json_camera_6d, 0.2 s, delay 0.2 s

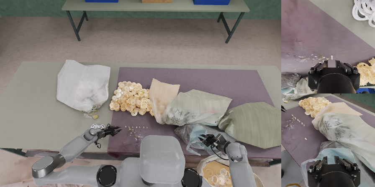R 438 321 1166, -36 -3 93, 73 -63 27, 21. L -174 305 1357, 64 -1 77, -58 -67 46, 23. Camera 1350, -1 -55 -84
{"right": {"position": [0.438, 0.321, 1.166], "rotation": [-0.582, -0.774, -0.250, 0.727, -0.633, 0.267], "gripper": 0.021}, "left": {"position": [-0.174, 0.305, 1.357], "rotation": [-0.513, 0.740, 0.436, -0.577, -0.673, 0.463], "gripper": 0.023}}

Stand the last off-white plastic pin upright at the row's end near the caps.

{"right": {"position": [0.332, 0.338, 1.222], "rotation": [-0.823, -0.489, -0.290, 0.336, -0.830, 0.446], "gripper": 0.018}, "left": {"position": [-0.257, 0.295, 1.285], "rotation": [-0.498, 0.675, 0.545, -0.464, -0.738, 0.490], "gripper": 0.023}}
